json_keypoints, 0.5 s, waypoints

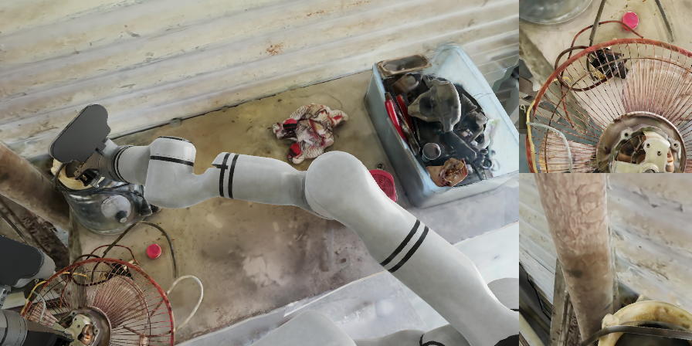R 559 190 197, 60 45 -66, 59 -81 -2, 23. L 268 304 208, 1 -1 -100, -71 -71 0, 8. Camera 106 39 864, 39 -19 -90, -44 -90 0
{"right": {"points": [486.4, 136.0, 276.4, 546.4, 207.4, 197.8, 571.4, 172.9, 197.1]}, "left": {"points": [266.8, 305.8, 327.9, 258.4, 294.3, 207.9, 278.0, 313.7, 207.9]}}

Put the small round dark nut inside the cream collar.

{"right": {"points": [429.7, 90.7, 339.0, 484.1, 157.4, 252.7, 508.9, 123.3, 252.3]}, "left": {"points": [266.7, 305.7, 327.9, 261.0, 297.0, 207.9, 275.1, 311.1, 207.9]}}
